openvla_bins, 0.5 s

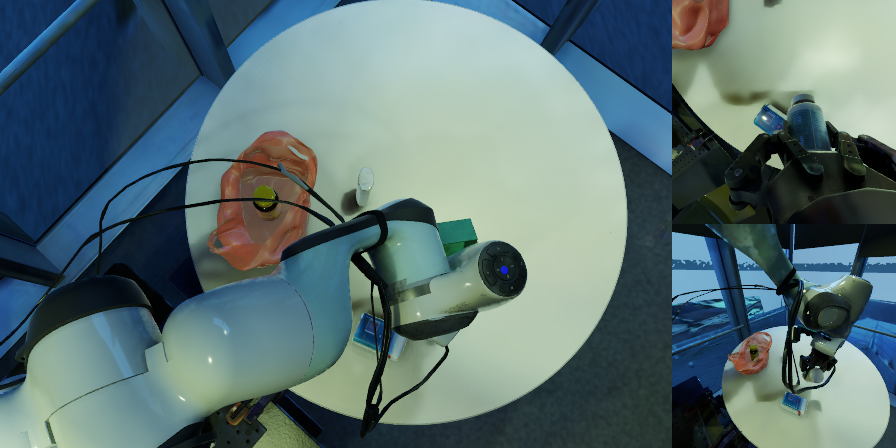R 148 137 1048, -15 25 96, 97 -13 19, 56. Camera 1182, 0 -23 -97

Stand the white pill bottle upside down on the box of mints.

102 148 118 60 150 148 44
